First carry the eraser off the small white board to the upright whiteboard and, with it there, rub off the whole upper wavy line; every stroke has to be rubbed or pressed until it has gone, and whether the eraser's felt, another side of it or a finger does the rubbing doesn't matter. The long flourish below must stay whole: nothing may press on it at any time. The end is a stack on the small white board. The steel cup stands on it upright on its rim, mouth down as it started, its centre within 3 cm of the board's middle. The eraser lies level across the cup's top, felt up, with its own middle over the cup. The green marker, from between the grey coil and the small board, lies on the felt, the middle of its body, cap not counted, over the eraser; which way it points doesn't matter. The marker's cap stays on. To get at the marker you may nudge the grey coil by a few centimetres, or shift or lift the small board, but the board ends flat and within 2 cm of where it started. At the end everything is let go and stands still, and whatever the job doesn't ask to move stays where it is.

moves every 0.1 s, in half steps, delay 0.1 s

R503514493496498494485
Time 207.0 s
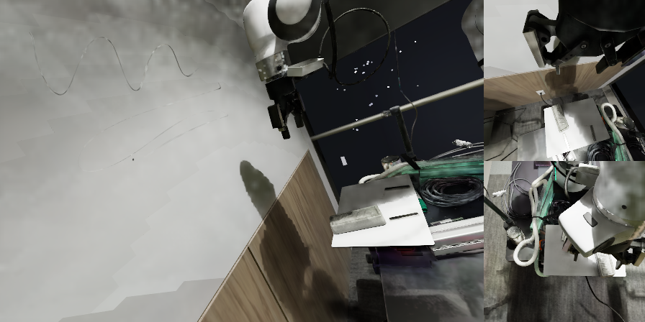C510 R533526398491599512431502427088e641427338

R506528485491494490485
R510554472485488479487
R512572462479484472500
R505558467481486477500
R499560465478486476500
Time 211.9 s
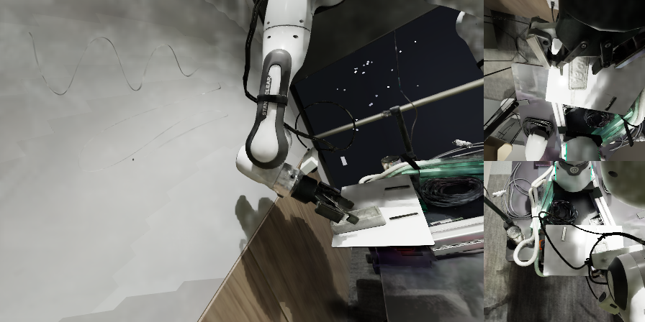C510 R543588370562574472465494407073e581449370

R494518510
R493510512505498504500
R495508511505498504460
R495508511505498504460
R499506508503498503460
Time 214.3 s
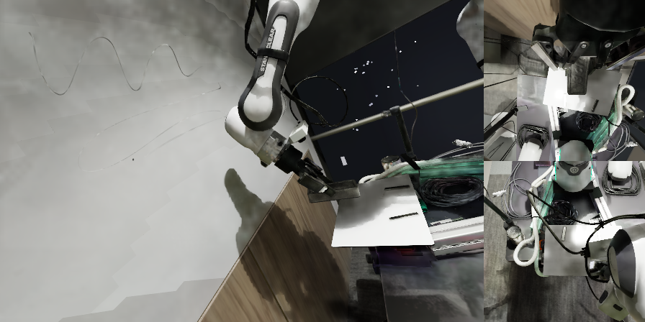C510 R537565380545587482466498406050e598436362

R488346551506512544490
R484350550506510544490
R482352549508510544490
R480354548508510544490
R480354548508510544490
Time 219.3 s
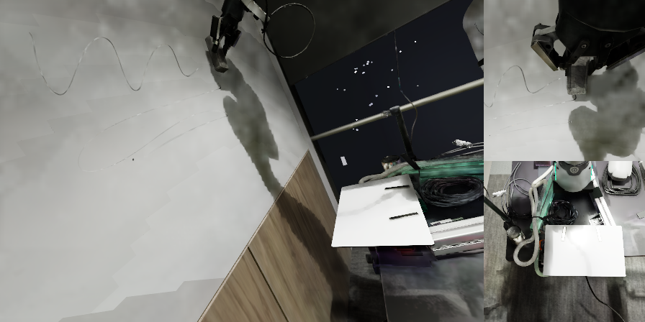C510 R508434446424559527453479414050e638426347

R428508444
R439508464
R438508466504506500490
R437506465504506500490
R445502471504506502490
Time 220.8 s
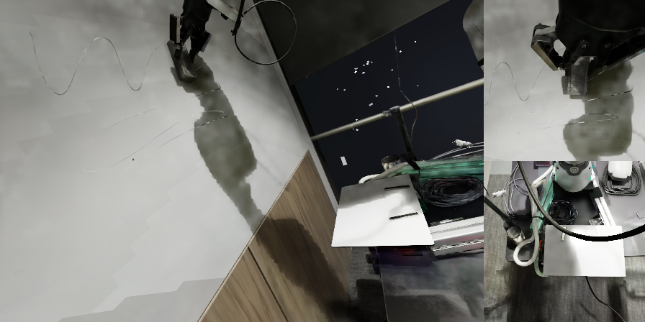C510 R481436413425560526454479414050e632426344

R438488440503504503490
R450488458503504503490
R449486455503504503490
R446484452502504505490
R449484455502504505490
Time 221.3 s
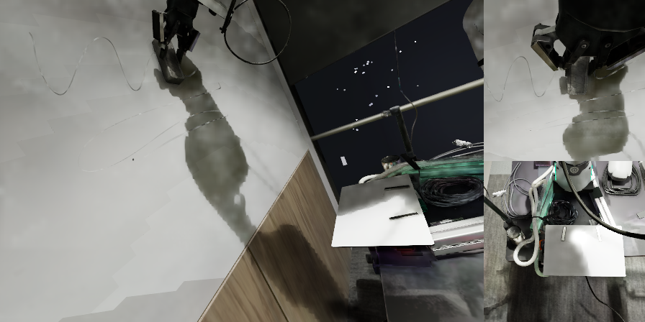C510 R474437401425561526453479414050e629426343

R444486447502504505490
R439486443504504506490
R444486453502504505490
R440486447502502505490
R436484445
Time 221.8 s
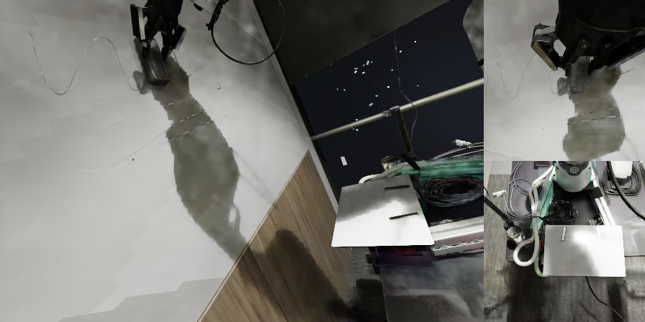C510 R466437389425561527453479414050e626426343

R435484443
R438486442
R440486445
R442486448
R440486445
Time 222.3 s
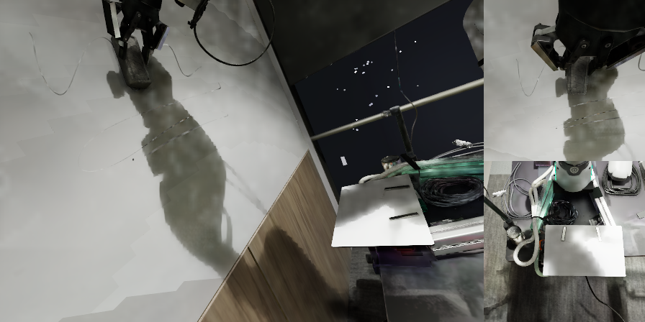C510 R458436377424560527453480414050e621427344

R438488440
R435488432
R430488423
R437488437
R434488434
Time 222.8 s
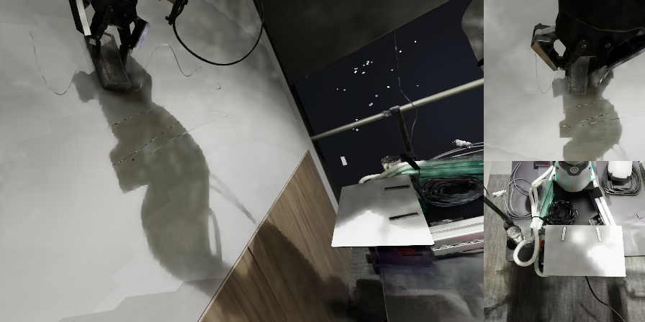C510 R450436364425560528453480414050e614428347

R432488433
R438488440
R435490437
R436490435
R441490443
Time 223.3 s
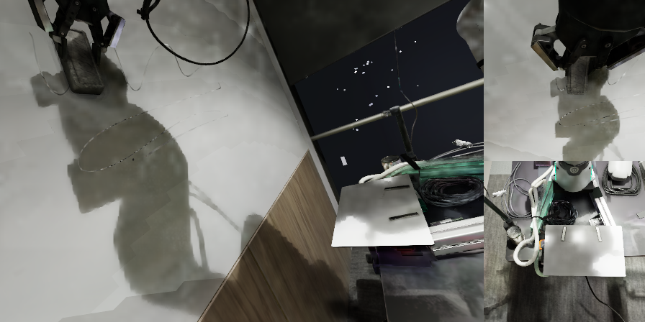C510 R443436353425560528452480414050e605431349

R447490450
R455490462
R460490466
R470492468
R478492465
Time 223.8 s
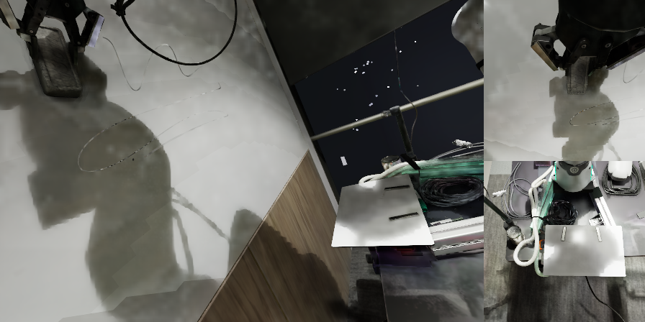C510 R437436345425560527453480414050e598434349

R506490459503502503490
R533486457505504504490
R557472476513508505490
R579462498521512507490
R590458513526514506490
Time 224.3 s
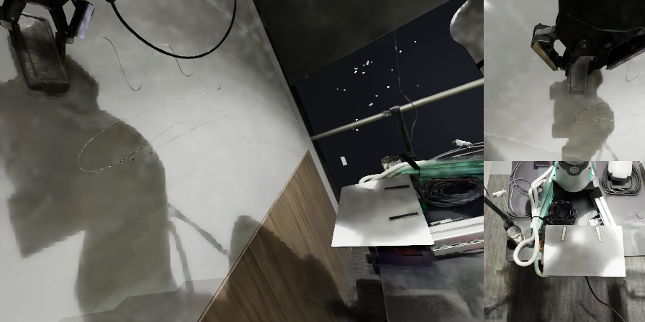C510 R440433339424559528453480414050e600433347

R595456526529516508490
R592460534529518508490
R584466537527516507490
R573474532524514505490
R556482527517512505490
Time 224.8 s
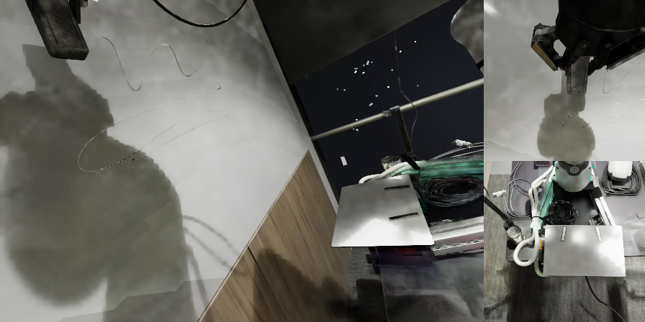C510 R453425341425552541448491415050e612429343

R546484525515510506490
R537486522513508505490
R533486520513506505490
R530486517512506507490
R528486516510506506490
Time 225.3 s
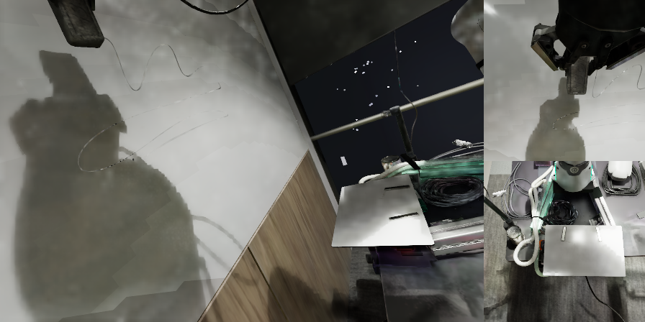C510 R460422344426549547445496417050e619428341

R527486513510506506490
R525486513510506506490
R521488511508506506490
R517492511507504505490
R513494510507504505490
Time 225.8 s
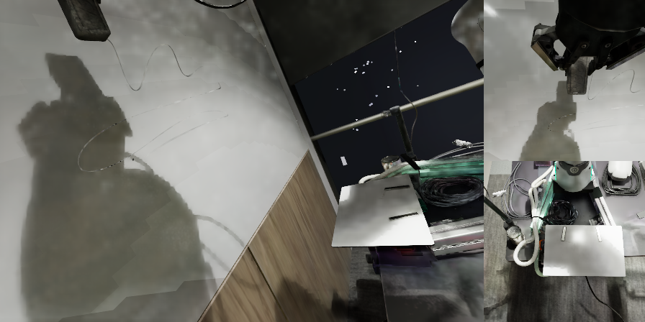C510 R463421345427547550443499418050e622427340

R510494508505502504490
R508494508505502504490
R506494507505502504490
R506494507505502504490
R505496504505502504490
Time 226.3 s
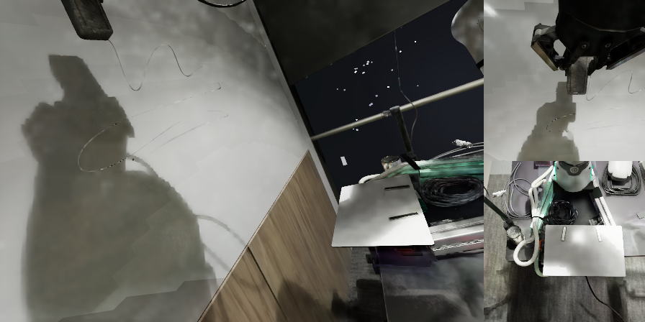C510 R464420346427546551443500418050e623427339

R502496501
R502498496
R498500495
R496500494
R495500496
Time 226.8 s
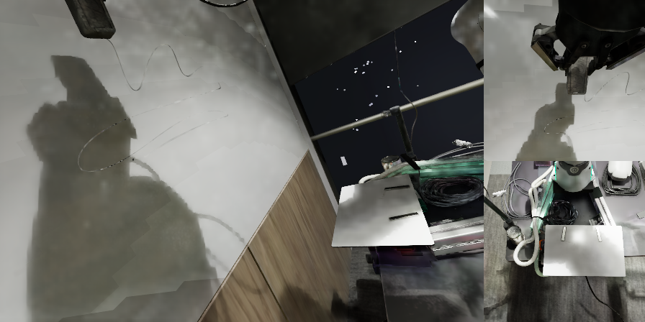C510 R465420347427544553442501419050e624427339

R496500498
hold
hold
R486514512492496499490
R476528522484492498490
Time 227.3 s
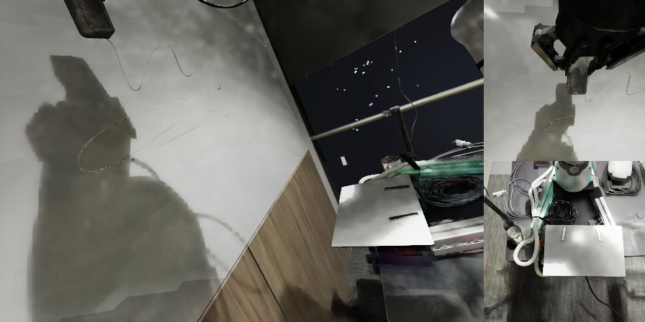C510 R465420347427543552442500419050e624427339

R461548538474488496490
R450562547467484491490
R453558541469484491490
R450558542469484491490
R448558541469482491490
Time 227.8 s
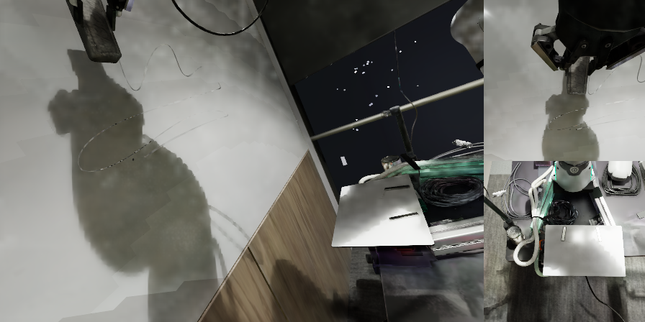C510 R459428355425552541446488416050e621427342

R457544547477484493490
R463530554484488496490
R473514556491492496490
R480506553494494498490
R490498546496494498490
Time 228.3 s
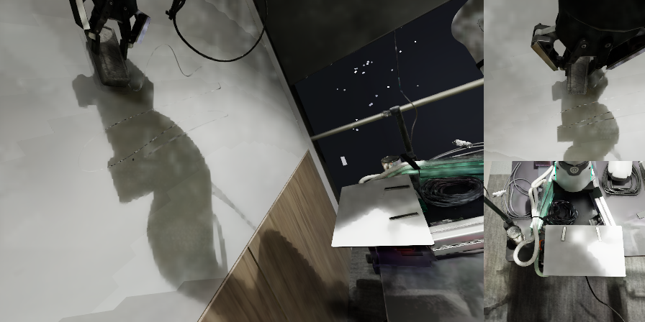C510 R453435365425558531450480416050e617428346

R497496540496494498490
R499496534497494497490
R501498529499494497490
R504498532
R504498528
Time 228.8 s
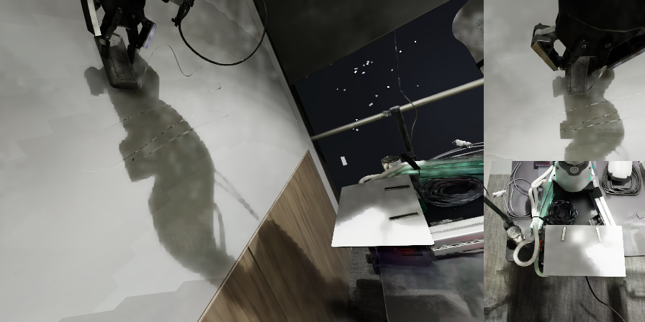C510 R453435371424559529451479415050e617428347

R504498532
R507498535
R508498538
R508498542
R507500540
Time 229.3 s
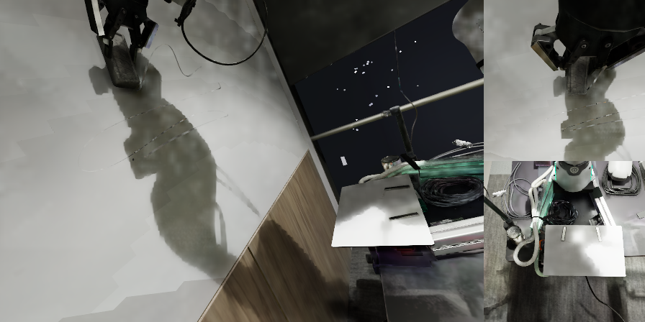C510 R454435373424559529452480415050e618427347

R504500536
R502500531
R499500528
R497500527
R498500525
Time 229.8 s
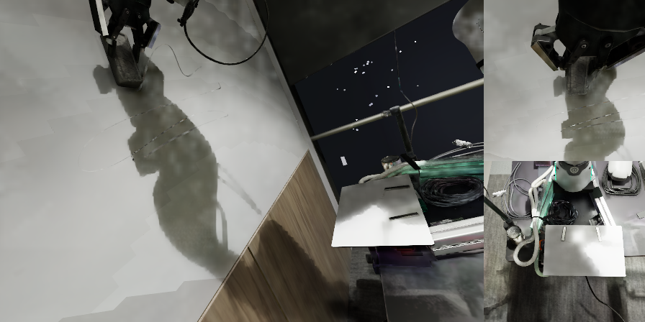C510 R455435374424559529452480415050e619427347

R498500525
R496502524
R497502523
R497502523
R497502523
R497502523
R495502522
R495502522
R495502522
R495502522
R495502522
R495500522
R506502539
R514502555
R524502573
